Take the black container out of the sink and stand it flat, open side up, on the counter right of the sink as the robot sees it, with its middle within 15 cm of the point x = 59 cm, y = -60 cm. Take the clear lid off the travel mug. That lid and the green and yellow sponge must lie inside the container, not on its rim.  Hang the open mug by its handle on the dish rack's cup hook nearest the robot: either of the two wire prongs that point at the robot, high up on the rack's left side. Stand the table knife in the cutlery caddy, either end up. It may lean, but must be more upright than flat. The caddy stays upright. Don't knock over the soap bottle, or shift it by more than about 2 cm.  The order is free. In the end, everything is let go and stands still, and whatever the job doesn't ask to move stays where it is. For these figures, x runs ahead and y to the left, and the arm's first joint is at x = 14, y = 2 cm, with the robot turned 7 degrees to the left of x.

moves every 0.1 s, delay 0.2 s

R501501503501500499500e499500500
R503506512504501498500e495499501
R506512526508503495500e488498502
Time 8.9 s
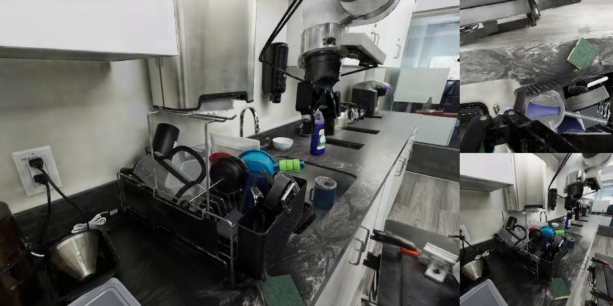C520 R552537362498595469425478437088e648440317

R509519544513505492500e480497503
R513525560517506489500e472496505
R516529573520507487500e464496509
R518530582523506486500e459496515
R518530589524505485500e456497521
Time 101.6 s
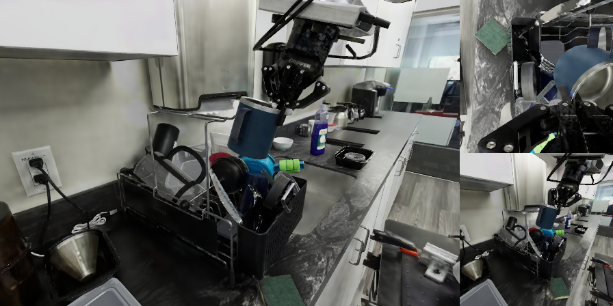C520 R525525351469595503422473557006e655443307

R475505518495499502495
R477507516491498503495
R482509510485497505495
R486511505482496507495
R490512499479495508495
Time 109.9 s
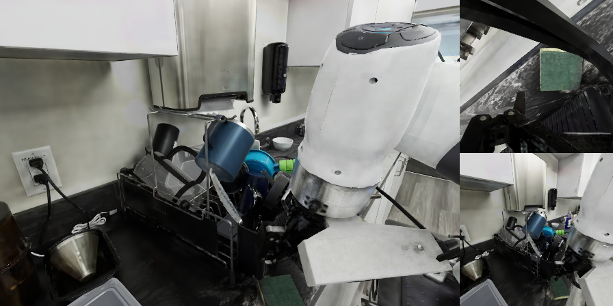C520 R531581317496597525401499489088e620440319

R493516496500498499500
R493516496
R493515496
R492512496
R492509497
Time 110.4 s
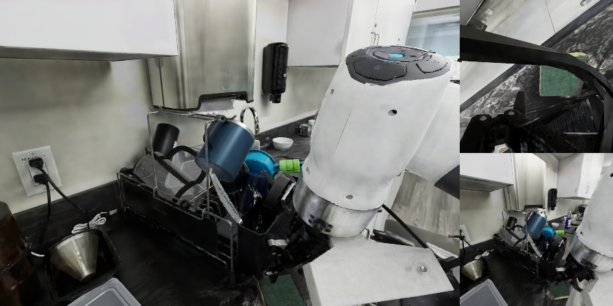C520 R531585317495596527401498486088e615440321

R492507498
R492506498
R492506498
R492506498
R493505499
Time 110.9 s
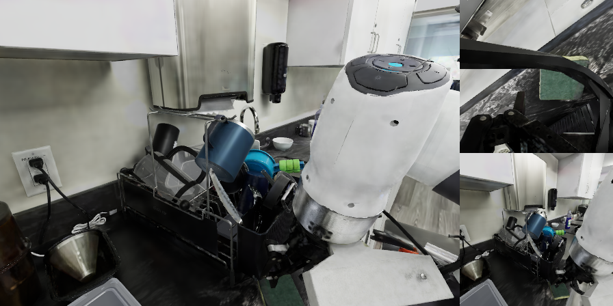C520 R531587316495596527401499486088e613441322

R496504499
R498503500
hold
hold
R501498501
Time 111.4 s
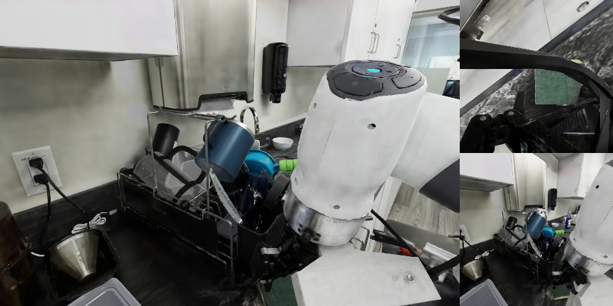C520 R529588315496597524401499487088e610442324

R501498502
R501498502
R501498502
R501498502
R502498502
R502498502
R501510506
R500522511502499500500
R500533512
R501540507
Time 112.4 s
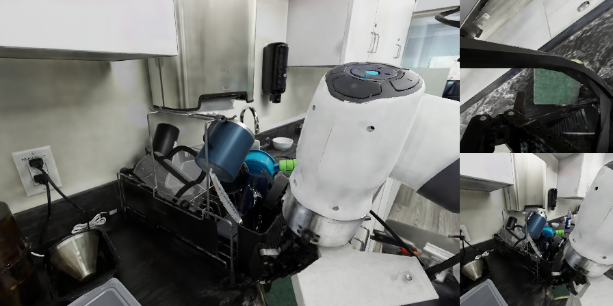C520 R528589317495597526401500484088e609442325

R499540500497503499500
R497530494496504499500
R495525492496503500500
R494521492497503501500
R495519492497503502500
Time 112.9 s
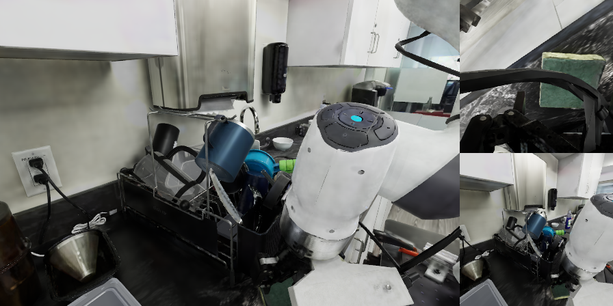C520 R529598323497596528401502483088e601446330

R497517492497503501500
R497517492497503501500
R497517493497503501500
R497517493497502501500
R498517493497502501500
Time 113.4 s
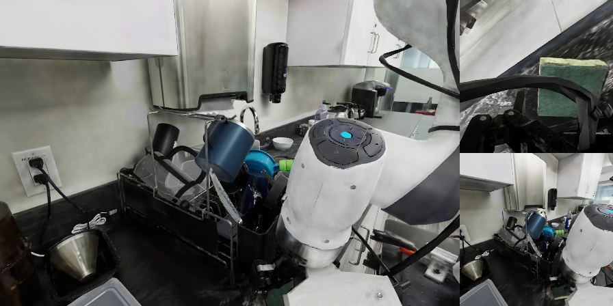C520 R529603323497596528401502484088e596448333

R498515492497503501500
R498512491497503501500
R498510490498503501500
R498508490498502501500
R498507491498502501500
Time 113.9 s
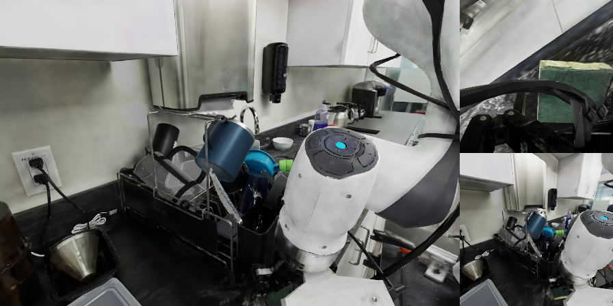C520 R528605324497596528401502484088e594450334

R499507491498503501500
R499506493498502501500
R499505495
R499503497
hold
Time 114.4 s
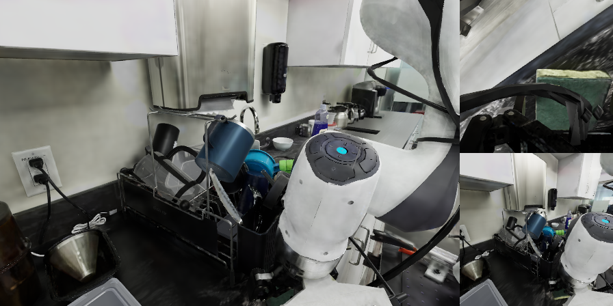C520 R528607322497596527401501485088e592451334

hold
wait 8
R501500501
R501501501
R501501501500500500460
R501501501500501500460
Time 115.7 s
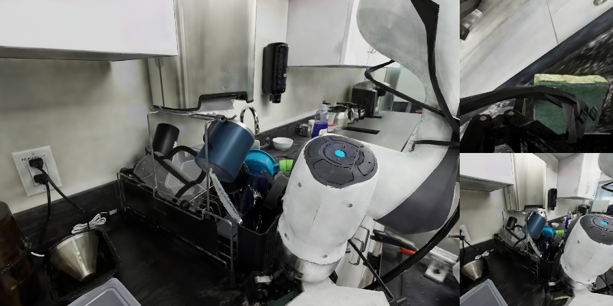C520 R528608321497597526401500485088e591451334

R501501500500501500460
R501501500500501500460
R501501500500500500460
R501501500500500500460
R501501500500500500460
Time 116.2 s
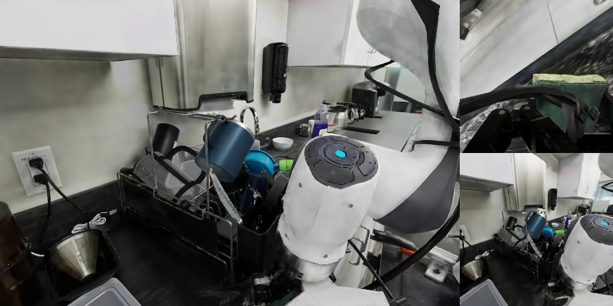C520 R528608322496596526401500486066e591451334

hold
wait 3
R507496495
R513491489
R518485485
R522478481
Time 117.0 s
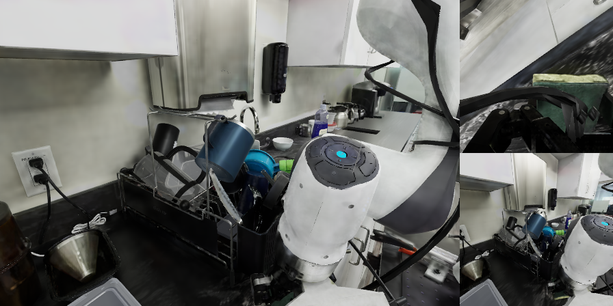C520 R528608321496596526401500485066e592451334

R520468483
R515460487
R510453492
R509451497503498500490
R509462503503498500490
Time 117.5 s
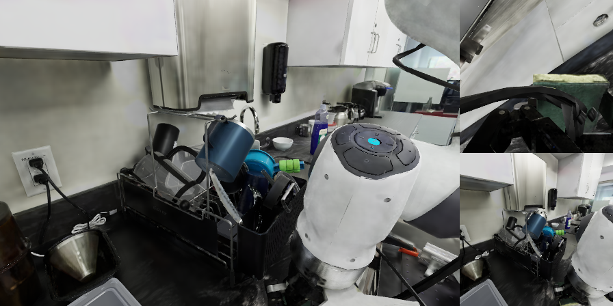C520 R532602313497597523401500487066e598447330

R509474508503498499490
R509486510503498499490
R509493509502499498490
R507495508502499497490
R506496507502499497490
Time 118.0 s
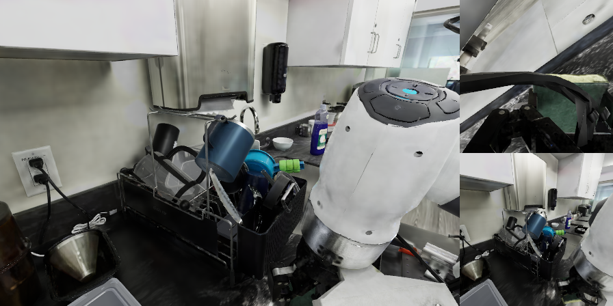C520 R533592311494597525401498487066e609442323

R504495506
R502496503
R501497501
R501498500
hold
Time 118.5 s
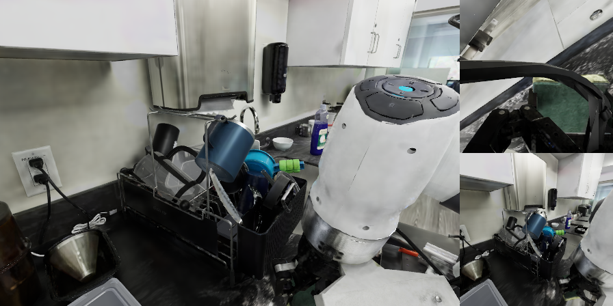C520 R534591313497597526401500486066e610442323

hold
hold
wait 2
R510500510499501497490
R520499520499501493490
R528497530499502490490
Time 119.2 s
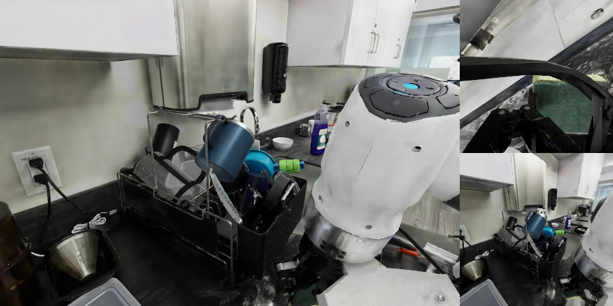C520 R535591313497596526401501486066e612441322

R532495535500502490490
R533493536500502490490
R534493536500501490490
R534493536500501490490
R534493536500501489490
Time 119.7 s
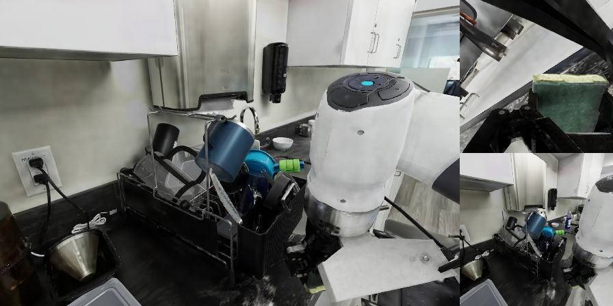C520 R545591323511596524402514489066e616440321

R534493536500502489490
R533493536500502489490
R533494536500502489490
R533494536500502489490
R533494536499502489490
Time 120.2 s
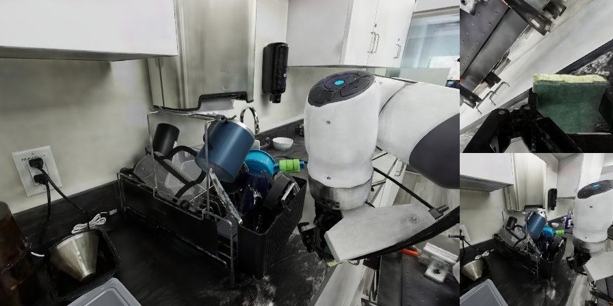C520 R558589336526594524405529491066e622439320

R532494536499502490490
R532494536499503490490
R531494538499503491490
R530494540500503492490
R529494542500503493490
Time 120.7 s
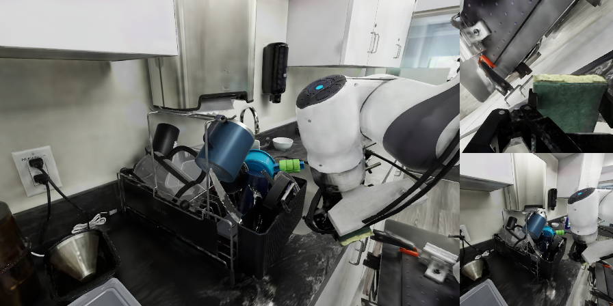C520 R571587349540589521409542495066e623439321

R529495543500504494490
R528495544500504495490
R528495545500505496490
R527494546501505497490
R526494546501506498490
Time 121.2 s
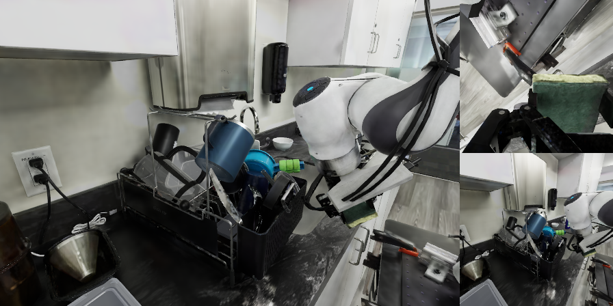C520 R582586362549586515413549500066e624439324

R525494547501506499490
R523494547500507500490
R522494549500507501490
R519494551500508503490
R517495552500508504490
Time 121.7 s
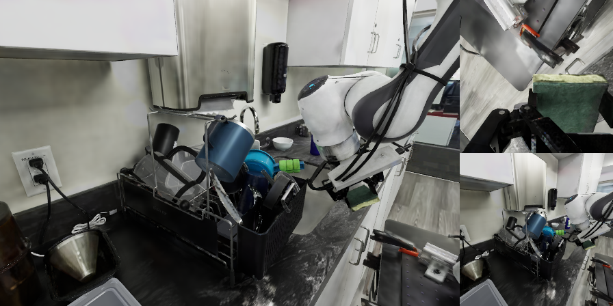C520 R592584377551585509414551508066e626439327

R515496553501509506490
R515498553501509507490
R515499553501509507490
R515500553500509506490
R515501554500510506490
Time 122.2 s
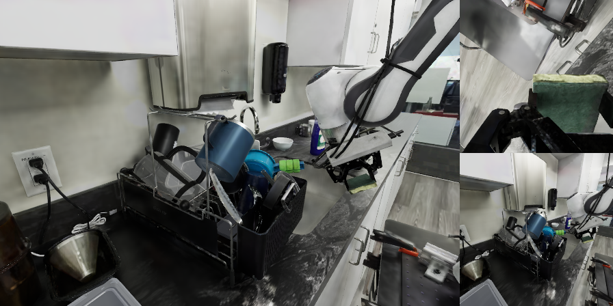C520 R600582392546589502413545519066e628439330

R514503554500510506490
R514505554499510506490
R514507553499510506490
R515507553500510506490
R515508554500511506490
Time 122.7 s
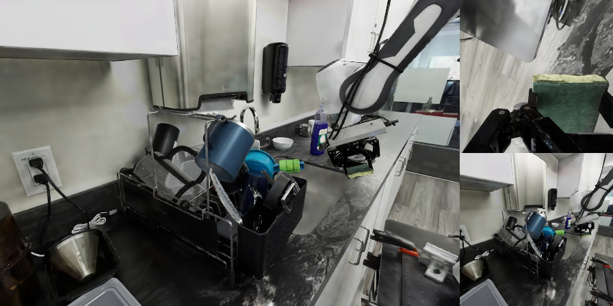C520 R607579409539592496412538530066e629439335

R516508553501510506490
R517508554501510505490
R518509554502509504490
R519509554502509504490
R520510554503509504490
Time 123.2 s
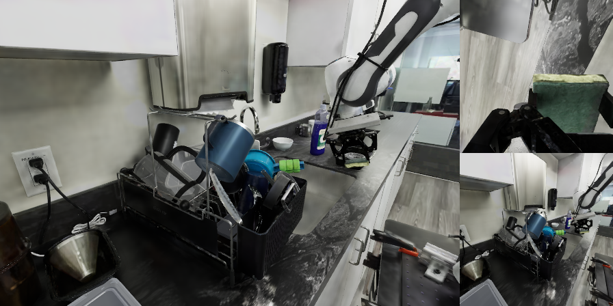C520 R613578425530595493414530542066e629441343

R521511554503509504490
R522512554504508503490
R523512554504508502490
R523513554505508502490
R524513554506507502490
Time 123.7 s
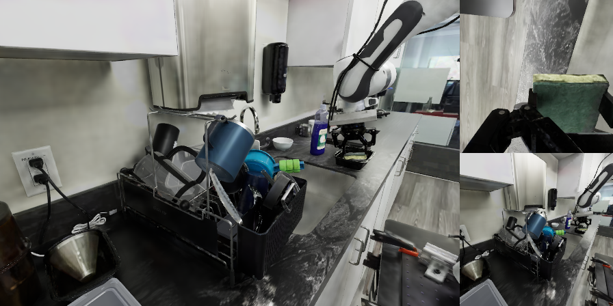C520 R621578441523597494418522552066e629443352

R525514553507507501490
R526514552507507500490
R526515552508506500490
R526515552508506500490
R527515552509506499490
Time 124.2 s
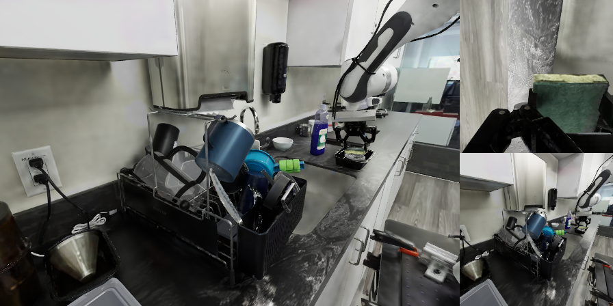C520 R629579457519598500423515561066e629447360

R528515552509506499490
R520514540506504499490
R519515537506504499490
R516514535505504499490
R517513534505504499490
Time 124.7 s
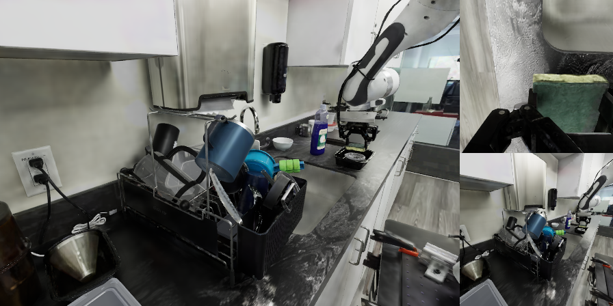C520 R638580471518598509427507568066e630450367

R513513528504503498490
R512513525504502498490
R510513523503502498490
R510512522503502499490
R510511521503503499490
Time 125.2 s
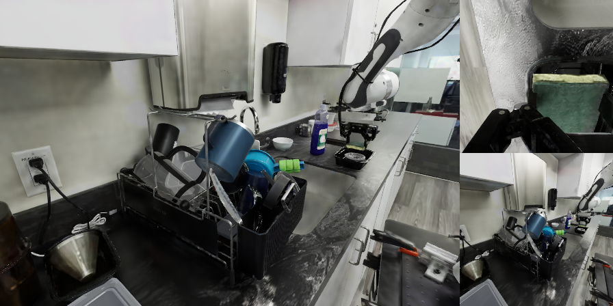C520 R642581479518597513429503570066e630453371

R510511520503502499490
R509512519503502498490
R509512518503502498490
R508512518502502498490
R507512515
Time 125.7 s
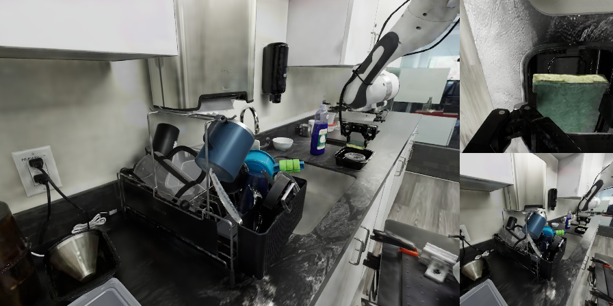C520 R644581483518597516431501572066e631455373

R505511513
R504511511
R503511509
R503511508
R503511508
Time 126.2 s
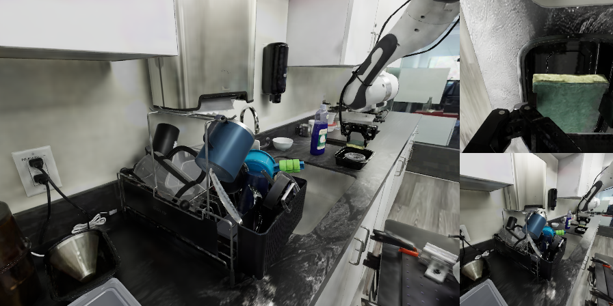C520 R645582485518597517431500572066e631456375

R503510508
R502507506
R500504504
hold
R499498500
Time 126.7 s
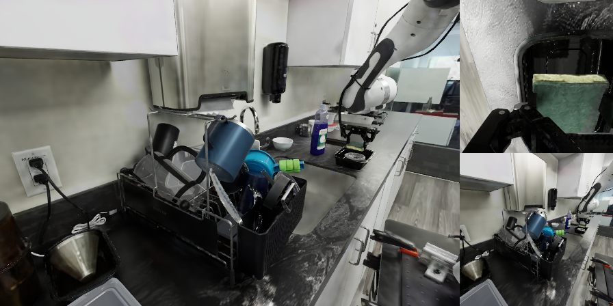C520 R646585487519597517432501573066e630458377

R499497499
R500497498
R501498497
R501498497
R501498497
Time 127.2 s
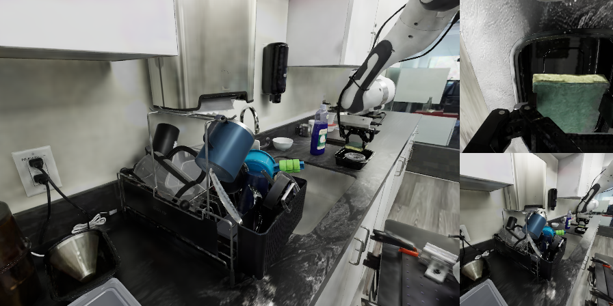C520 R646585488519597517432500573066e630458378

R500498497
R500498497
R500498497
R496509502500496501490
R493520507500493501490
R492532508500492501490
R493541508500492501490
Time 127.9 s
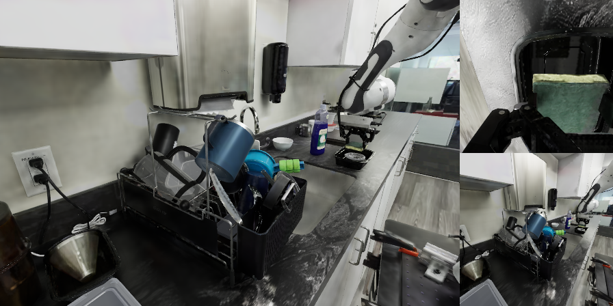C520 R646585488520596518431501573066e629459378

R497539508500494501490
R500536507500495501490
R501530508500496501490
R501525509500497501490
R501521509500497501490
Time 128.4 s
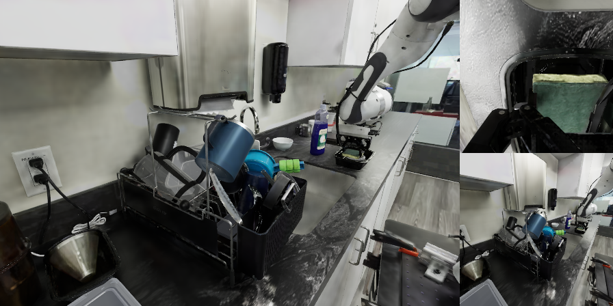C520 R644595488519596518428501570066e628463382

R500519509
R500518509
R500518509
R501518509
R501518509
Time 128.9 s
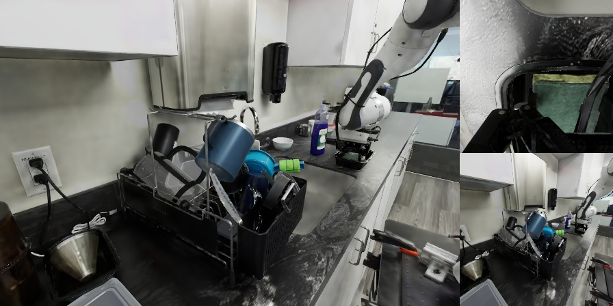C520 R644601488519596518428501569066e628466385

R501515509
R501512508
R500510508
R500508508
R500508508
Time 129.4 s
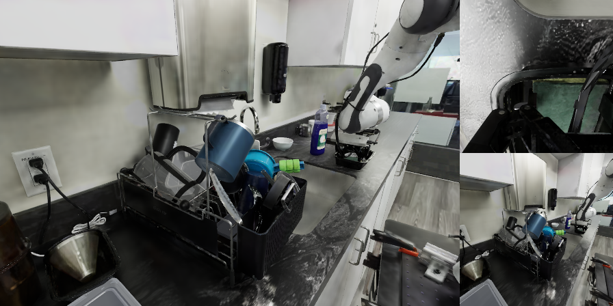C520 R644604488519596518427502569066e628468386

R500508508
R500508506
R500506505
R500503503
hold
